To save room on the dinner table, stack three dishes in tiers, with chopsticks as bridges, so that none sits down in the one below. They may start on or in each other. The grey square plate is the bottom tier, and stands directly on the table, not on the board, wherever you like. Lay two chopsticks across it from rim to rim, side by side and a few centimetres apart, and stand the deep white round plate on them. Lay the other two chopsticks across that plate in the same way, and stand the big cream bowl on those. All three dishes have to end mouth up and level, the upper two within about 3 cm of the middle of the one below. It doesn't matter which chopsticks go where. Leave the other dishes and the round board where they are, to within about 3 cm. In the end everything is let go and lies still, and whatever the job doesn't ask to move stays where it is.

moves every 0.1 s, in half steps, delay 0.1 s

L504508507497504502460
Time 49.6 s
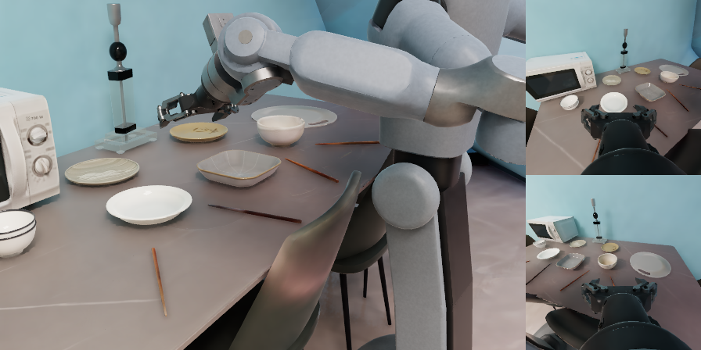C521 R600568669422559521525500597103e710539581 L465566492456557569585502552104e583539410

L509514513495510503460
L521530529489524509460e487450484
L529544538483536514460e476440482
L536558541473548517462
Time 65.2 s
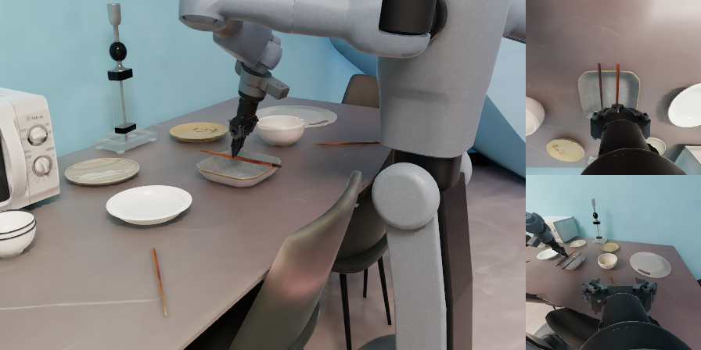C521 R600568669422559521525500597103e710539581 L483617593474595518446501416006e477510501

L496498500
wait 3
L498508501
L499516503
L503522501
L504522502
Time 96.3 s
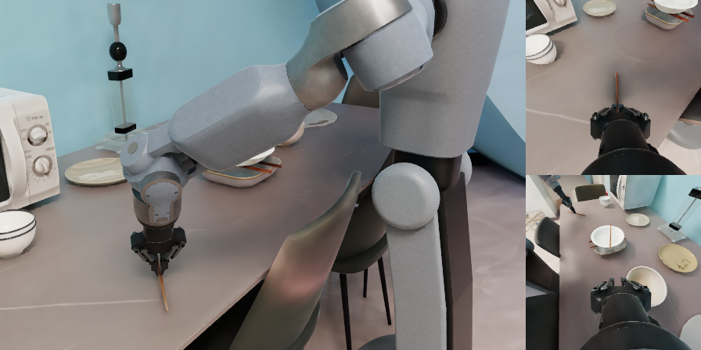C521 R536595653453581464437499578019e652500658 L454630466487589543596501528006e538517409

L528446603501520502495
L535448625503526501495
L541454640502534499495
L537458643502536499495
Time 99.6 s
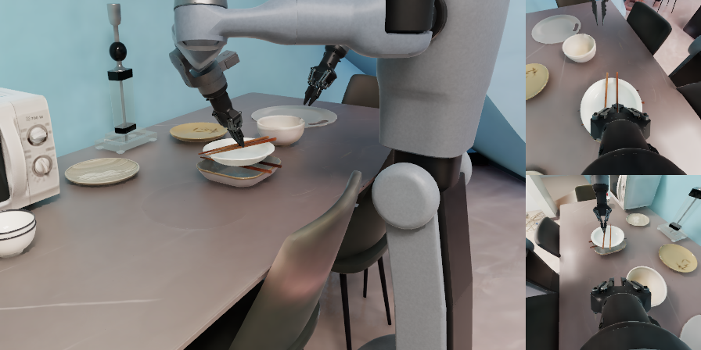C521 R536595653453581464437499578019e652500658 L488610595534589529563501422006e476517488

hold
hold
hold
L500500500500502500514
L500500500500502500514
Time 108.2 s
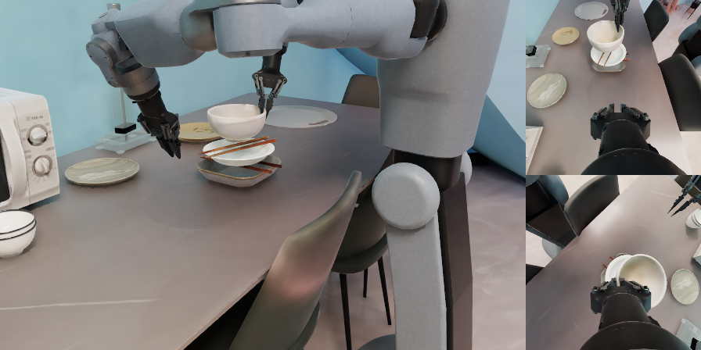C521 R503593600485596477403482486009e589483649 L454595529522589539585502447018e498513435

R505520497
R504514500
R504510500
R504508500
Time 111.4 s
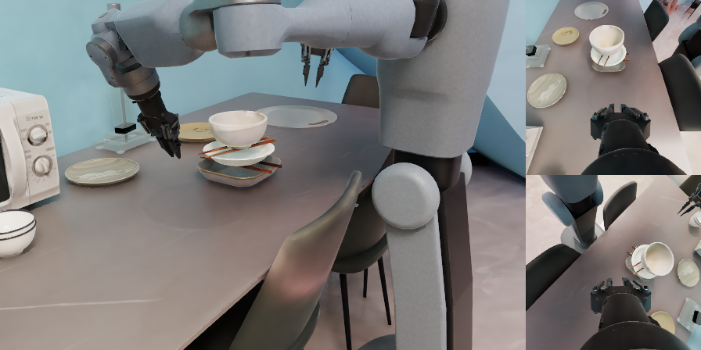C521 R538575627485596476403481485029e635483657 L454595529522589539585502447018e498513435

R515498509
R507500503
hold
hold
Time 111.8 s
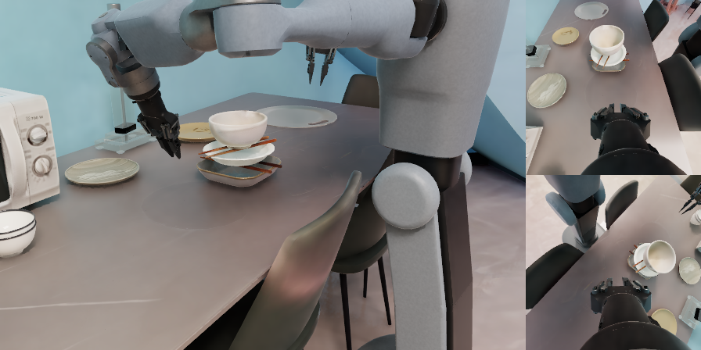C521 R540574629485596477403482486029e638483657 L454595529522589539585502447018e498513435

hold
hold
hold
hold
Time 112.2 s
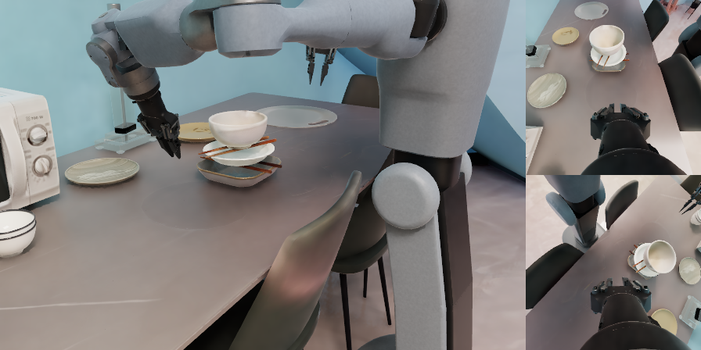C521 R540574629485596477403482486029e638483657 L454595529522589539585502447018e498513435

hold
hold
hold
hold
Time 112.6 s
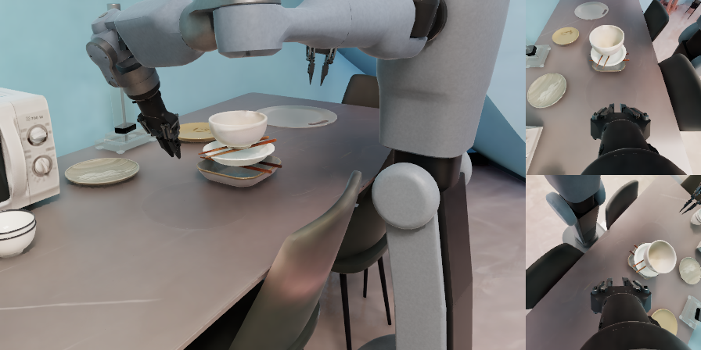C521 R540574629485596477403482486029e638483657 L454595529522589539585502447018e498513435

hold
hold
hold
hold
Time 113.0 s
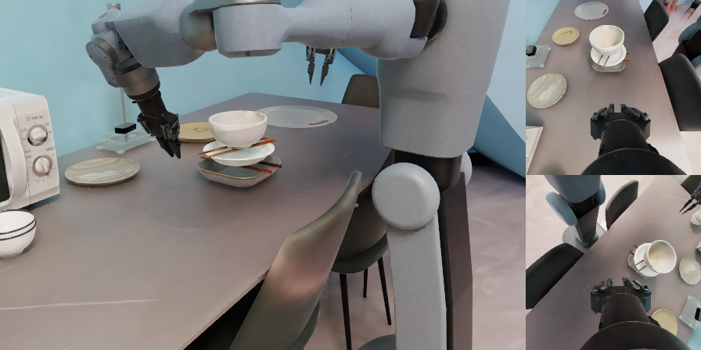C521 R540574629485596477403482486029e638483657 L454595529522589539585502447018e498513435

done
